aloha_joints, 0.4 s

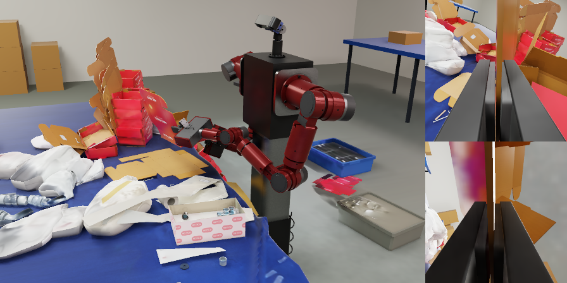R joints 70 -95 45 75 17 64 54, 273 -209 183, 86 21 47, -45 -13 88, 2. L joints -100 -98 151 -107 1 33 -28, 443 -36 291, 49 -87 -9, -79 -49 37, 2. Camera 903 1675 877, -32 -88 -34, -94 34 0
[-1.744, -1.707, 2.637, -1.860, 0.021, 0.583, -0.485, 0.03, 1.220, -1.656, 0.789, 1.307, 0.295, 1.115, 0.943, 0.03]

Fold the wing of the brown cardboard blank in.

[-1.636, -1.729, 2.691, -1.893, 0.179, 0.527, -0.280, 0.00, 1.220, -1.656, 0.789, 1.307, 0.294, 1.115, 0.944, 0.00]
